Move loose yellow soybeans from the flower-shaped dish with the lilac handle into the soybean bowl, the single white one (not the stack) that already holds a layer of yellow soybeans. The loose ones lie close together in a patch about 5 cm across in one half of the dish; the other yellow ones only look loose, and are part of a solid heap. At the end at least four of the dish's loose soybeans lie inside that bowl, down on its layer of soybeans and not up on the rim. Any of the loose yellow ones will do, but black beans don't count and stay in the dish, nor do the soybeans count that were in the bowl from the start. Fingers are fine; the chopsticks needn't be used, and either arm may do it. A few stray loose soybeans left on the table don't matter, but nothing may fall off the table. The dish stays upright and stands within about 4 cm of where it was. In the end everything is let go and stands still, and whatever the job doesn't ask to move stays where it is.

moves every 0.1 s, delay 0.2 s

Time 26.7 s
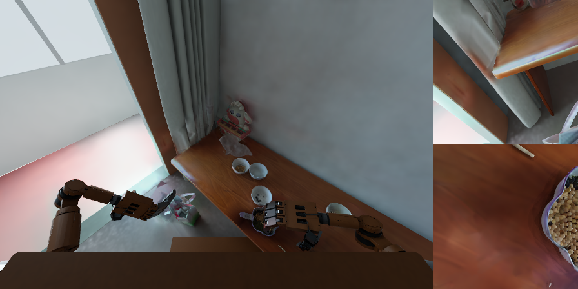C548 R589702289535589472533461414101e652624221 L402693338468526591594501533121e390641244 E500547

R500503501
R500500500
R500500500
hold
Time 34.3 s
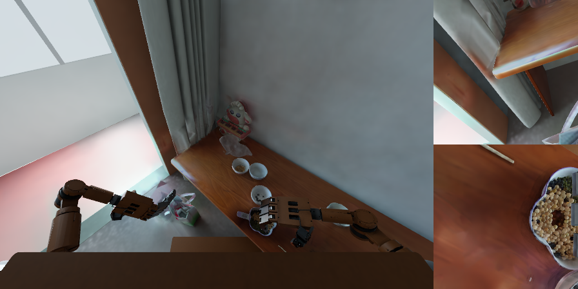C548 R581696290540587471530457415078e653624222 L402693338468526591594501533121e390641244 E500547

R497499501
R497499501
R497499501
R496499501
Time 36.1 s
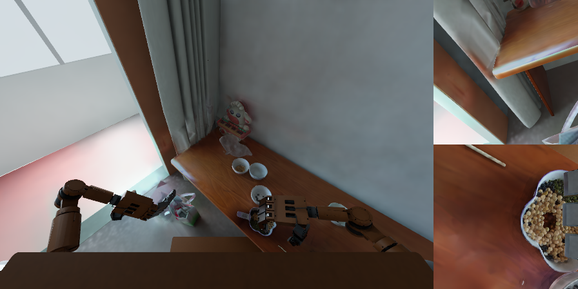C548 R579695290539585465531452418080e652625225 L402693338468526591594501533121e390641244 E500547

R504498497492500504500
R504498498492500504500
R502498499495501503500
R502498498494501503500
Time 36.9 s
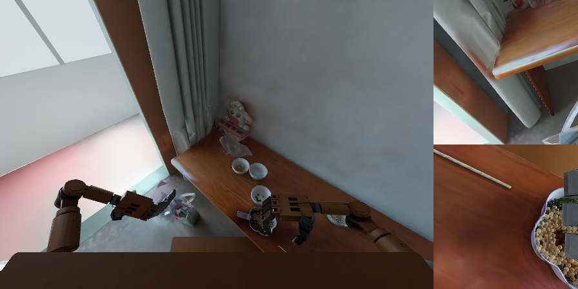C548 R582694288528579446534439429080e650627232 L402693338468526591594501533121e390641244 E500547

R500502500
R500502499
R501502499
R500502500
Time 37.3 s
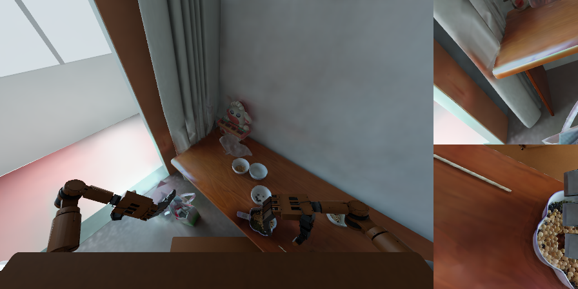C548 R582694288527578443535437430080e650627233 L402693338468526591594501533121e390641244 E500547

R500503500
R500503500
R500503500
R500503499
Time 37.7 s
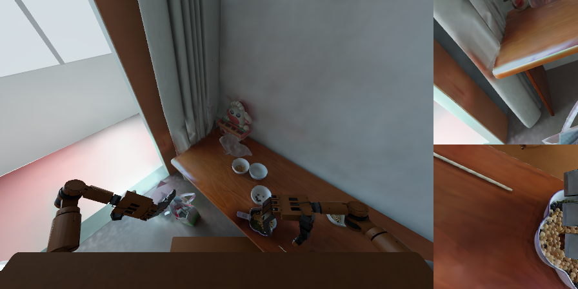C548 R582695288527578443535437431080e649628233 L402693338468526591594501533121e390641244 E500547

R500503499
hold
hold
hold
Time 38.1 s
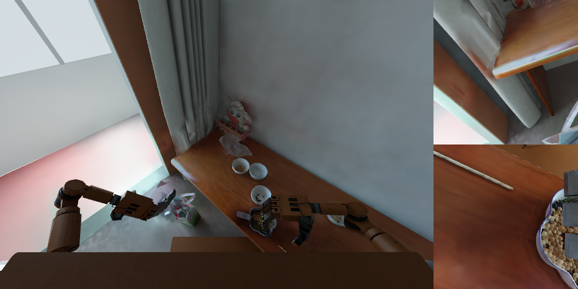C548 R582696288527578443535437431080e649628233 L402693338468526591594501533121e390641244 E500547

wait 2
R500502500
R500504500
R500505500
R500505500
R497503500
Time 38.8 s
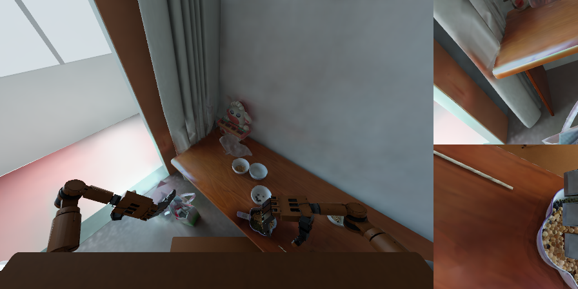C548 R582697288526578443536437431080e648628234 L402693338468526591594501533121e390641244 E500547

R495501499
R494500498
R493500497
R493500498
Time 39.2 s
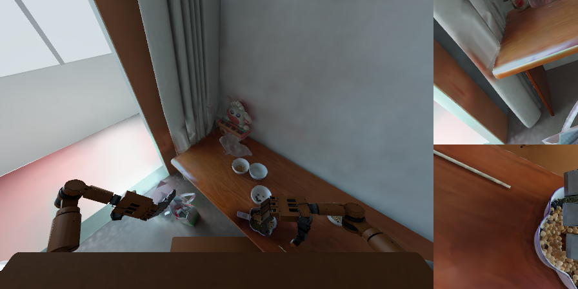C548 R581698288526578443536438430080e647629234 L402693338468526591594501533121e390641244 E500547

R493500498
R496500499
hold
R501495500
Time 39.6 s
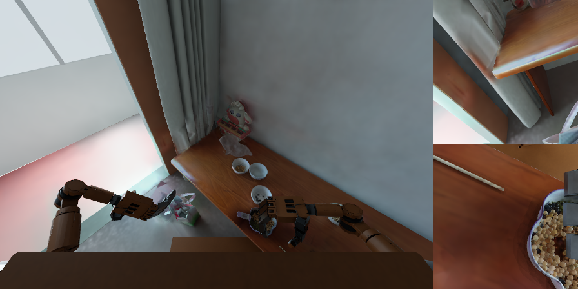C548 R578698287526578444536438430080e647629233 L402693338468526591594501533121e390641244 E500547

R500490500
R497487500
R496484501
R498492502504500498500
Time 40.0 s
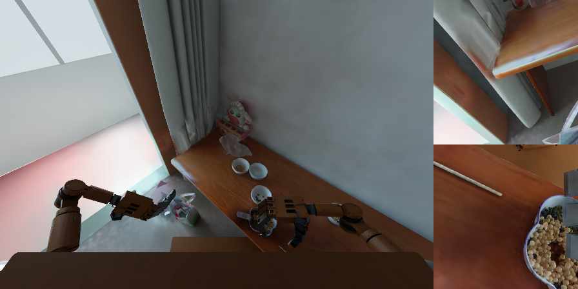C548 R577695286527578443536437431080e648629232 L402693338468526591594501533121e390641244 E500547

R500500503507499496500
R501503502507499496500
R501502502506500497500
R501501502506500497500
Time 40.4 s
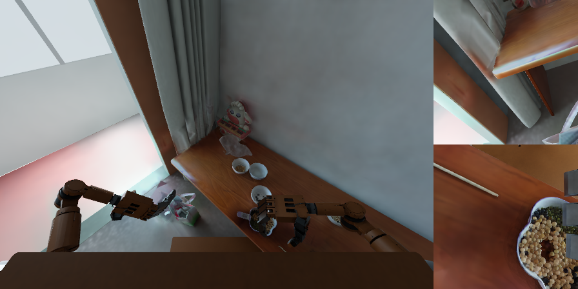C548 R576693287530581449535441427080e649627230 L402693338468526591594501533121e390641244 E500547

R501502502506500497500
R501502502506500497500
R501502501506500496500
R501501501505500497500
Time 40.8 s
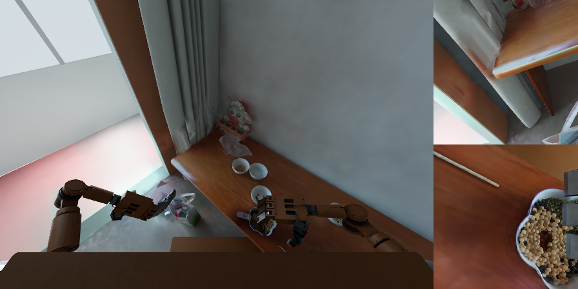C548 R576694288533583456533446422080e650626228 L402693338468526591594501533121e390641244 E500547

R501502502505500498500
R501502502506500497500
R501502501506500497500
R501502502506500497500
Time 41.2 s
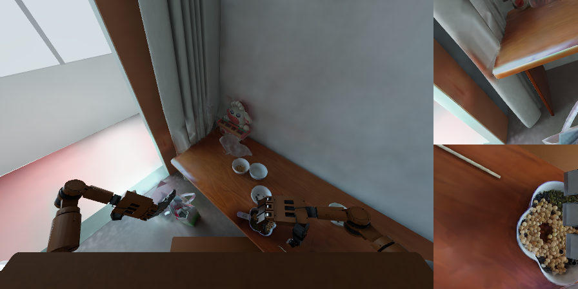C548 R576694289537586464530452417080e651625224 L402693338468526591594501533121e390641244 E500547

R501501501505500497500
hold
hold
hold
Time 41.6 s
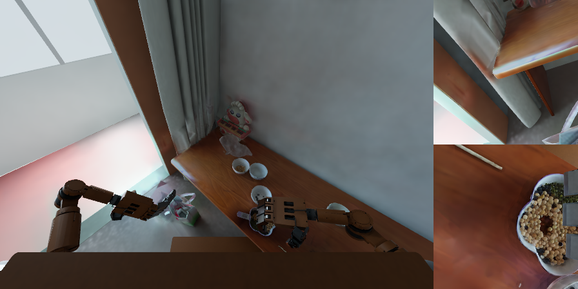C548 R576695289540586470529457415080e652624222 L402693338468526591594501533121e390641244 E500547

hold
R504504499
R508507497
R507507497500501500500
R503507498
